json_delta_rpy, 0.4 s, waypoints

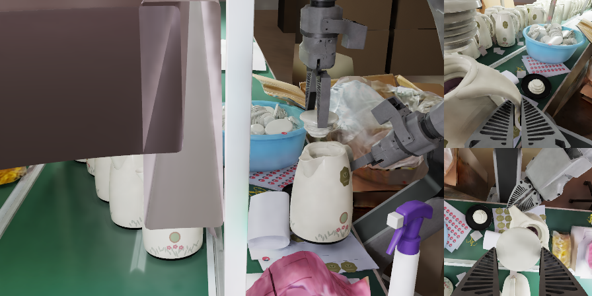R 309 73 318, 0 0 -100, -8 100 0, 84. L 219 44 171, 51 -57 -64, -75 -67 0, 12. Camera 577 1222 714, -5 -92 -38, -100 5 0

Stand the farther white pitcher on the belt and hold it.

{"right": {"position": {"x": -13.4, "y": 33.4, "z": -15.6}, "rotation": {"roll": 0.0, "pitch": 0.2, "yaw": -0.2}, "grip": 0.50}, "left": {"position": {"x": -0.3, "y": -0.1, "z": -0.1}, "grip": 0.00}}
